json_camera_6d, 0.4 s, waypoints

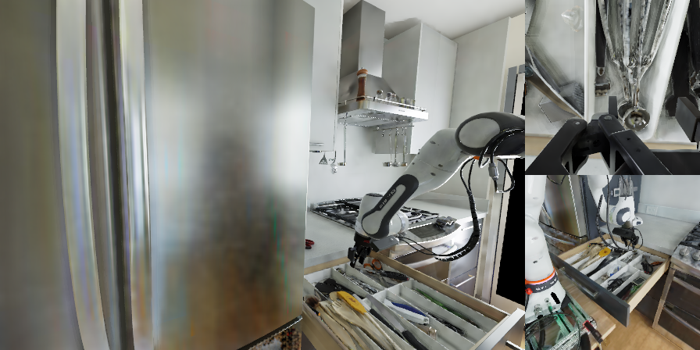R 440 412 893, -9 96 27, -89 4 -46, 56. Camera 450, 2 -100 -9
{"arm": {"position": [0.440, 0.412, 0.893], "rotation": [0.450, 0.279, -0.848, -0.888, 0.044, -0.457], "gripper": 0.056}}

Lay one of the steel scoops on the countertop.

{"arm": {"position": [0.430, 0.426, 0.915], "rotation": [0.468, 0.293, -0.834, -0.876, 0.032, -0.481], "gripper": 0.057}}
